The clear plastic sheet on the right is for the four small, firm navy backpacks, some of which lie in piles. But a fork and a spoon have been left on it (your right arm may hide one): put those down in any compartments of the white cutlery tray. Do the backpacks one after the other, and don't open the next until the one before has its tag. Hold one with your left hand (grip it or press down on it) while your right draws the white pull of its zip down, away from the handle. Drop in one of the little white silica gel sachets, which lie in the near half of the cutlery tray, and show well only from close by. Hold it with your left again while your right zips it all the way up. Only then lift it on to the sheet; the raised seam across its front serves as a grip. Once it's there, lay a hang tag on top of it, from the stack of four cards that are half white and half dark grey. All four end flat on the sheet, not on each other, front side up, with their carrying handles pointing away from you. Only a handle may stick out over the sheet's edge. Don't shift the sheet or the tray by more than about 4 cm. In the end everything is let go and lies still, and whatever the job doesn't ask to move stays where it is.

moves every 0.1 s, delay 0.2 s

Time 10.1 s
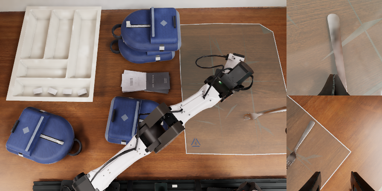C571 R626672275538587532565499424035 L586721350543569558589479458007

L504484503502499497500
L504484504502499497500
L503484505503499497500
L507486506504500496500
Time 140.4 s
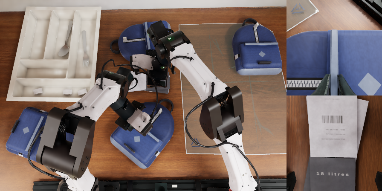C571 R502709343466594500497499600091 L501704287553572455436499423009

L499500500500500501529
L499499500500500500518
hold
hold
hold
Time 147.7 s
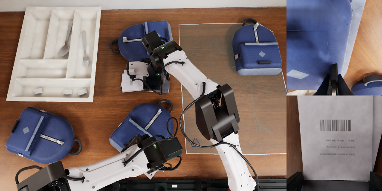C571 R499720342466594500497499600079 L485705273466591525437498422006

R500503499
R501503499
R501503499
R501502499
R501501499
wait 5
R500501499500500500474
R500501499500500500474
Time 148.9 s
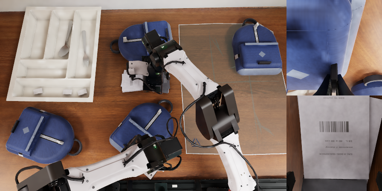C571 R498719342466594500497499600093 L485705273466591525437498422006

R500501499500500500488
hold
hold
hold
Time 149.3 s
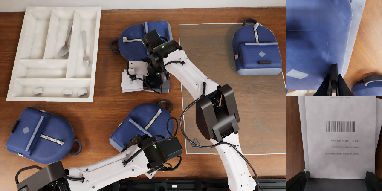C571 R498719342466594500497499600068 L485705273466591525437498422006

hold
hold
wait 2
R501501499500500500526
R501501499500500500526
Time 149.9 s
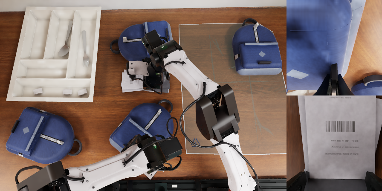C571 R498719342466594500497498600068 L485705273466591525437498422006

R501501500500500499512
hold
hold
hold
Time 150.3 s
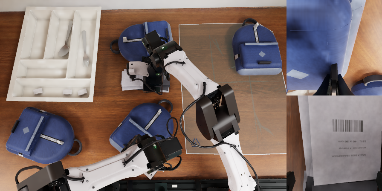C571 R498719341466594500497499600093 L485705273466591525437498422006

R501500501
R500501502
R500501502
R500501502
R501501502
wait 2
R500499501
R500497501
R500497502
R499497502
R499498502
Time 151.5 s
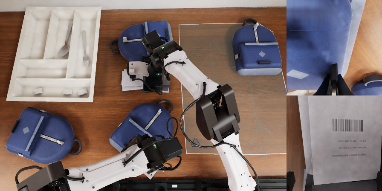C571 R499719341466594501497498600093 L485705273466591525437498422006

R498498502
R498498502
R498498502
R498499502
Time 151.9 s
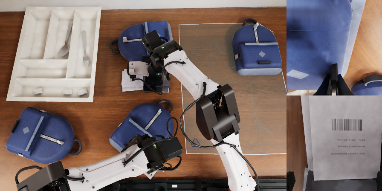C571 R499719342467594501497498600093 L485705273466591525437498422006

hold
hold
hold
hold
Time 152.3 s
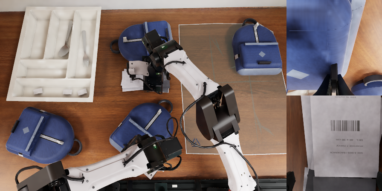C571 R499719342467594501497498600093 L485705273466591525437498422006

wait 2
R500503499
R500505499
R500505499
R499504499
R499504499
R500504499
R500503499
R500502499
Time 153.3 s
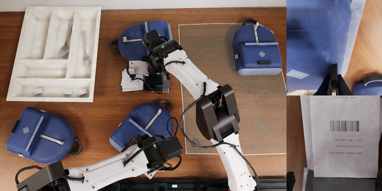C571 R499719342467594501497498600093 L485705273466591525437498422006

R500502499
R500503498
R500502498
R500502498
R501503498
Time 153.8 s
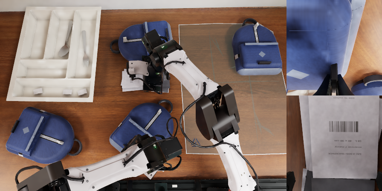C571 R498719342466594501497498600093 L485705273466591525437498422006

R501503498
R501503498
hold
hold
hold
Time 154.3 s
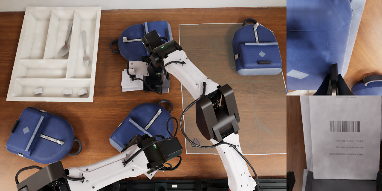C571 R499719342466594501497498600093 L485705273466591525437498422006

hold
R500500499500500500475
R500500499500500500475
R501500499499500500487
R501500499499500500495
hold
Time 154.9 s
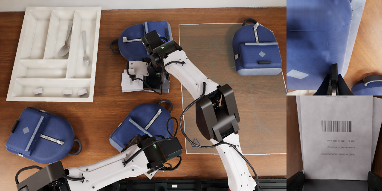C571 R498719342466594501497498600073 L485705273466591525437498422006

hold
R500500498499500500506
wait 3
R501490500
R503481500500501500500
R510460499500509498500
R516440501502517497500
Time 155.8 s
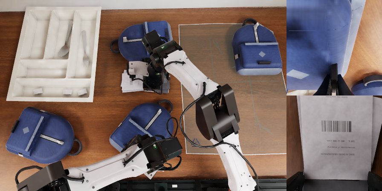C571 R499719341466594499497500600073 L485705273466591525437498422006

R523422506504524497500
R517429514509520499500
R521425518511522499500
R531441520510522498500
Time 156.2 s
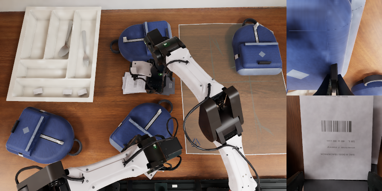C571 R504711336472596494510509599073 L485705273466591525437498422006

R540451522509522497500
R545458524509522498500
R549468520507521497500
R549474517506520497500
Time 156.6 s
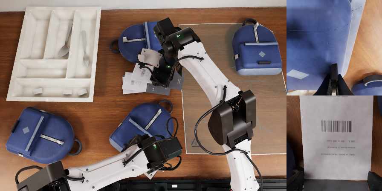C571 R512700340473596502529506595073 L485705273466591525437498422006

R548476517507519496500
R536476516508514497500
R536474517509514497500
R539474518509515498500
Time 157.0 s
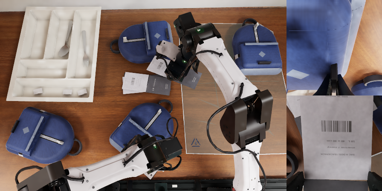C571 R527699343477597505547506588073 L485705273466591525437498422006

R546474519509517498500
R539474517509514498500
R538474516509514497500
R539474517510515497500
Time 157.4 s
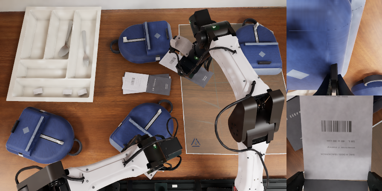C571 R538698347480598509559505580073 L485705273466591525437498422006

R544474518510517497500
R539474516509514497500
R540474516509515497500
R540473517509515497500
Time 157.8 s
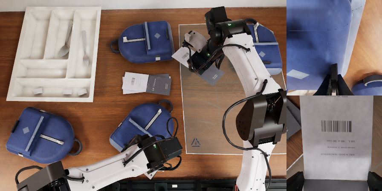C571 R550698350482598513570504571073 L485705273466591525437498422006

R546473519510517497500
R539473517510514497500
R540472519511515497500
R541472520511515497500
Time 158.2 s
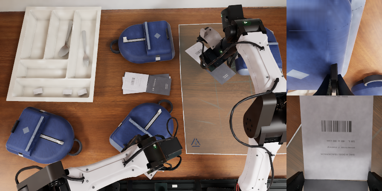C571 R561698353485598515580503560073 L485705273466591525437498422006

R546472522511517497500
R540472520510514496500
R540474521510515496500
R541479521509515496500
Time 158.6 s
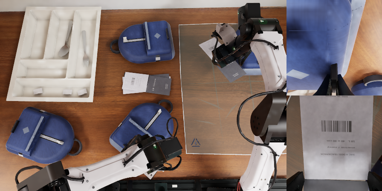C571 R573697355487597520588502548073 L485705273466591525437498422006

R547483522509517497500
R541486518507515497500
R542487518507515497500
R543485520507515497500
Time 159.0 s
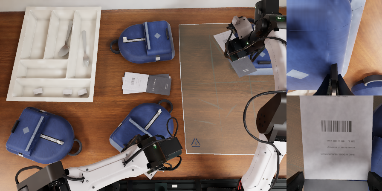C571 R584694359490596526593500536073 L485705273466591525437498422006

R548485520508517497500
R541486515506515497500
R541488514506515497500
R540489516506515498500
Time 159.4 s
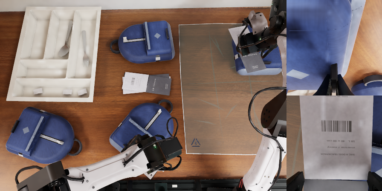C571 R596693364493595530598500522073 L485705273466591525437498422006

R541490515506515498500
R534491511505512498500
R524495510504509497500
R516498510503506497500
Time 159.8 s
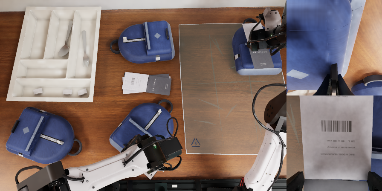C571 R607694367497594533600500509073 L485705273466591525437498422006

R513501510503505497500
R514501509503504497500
R513495508503504496500
R513493509504504496500
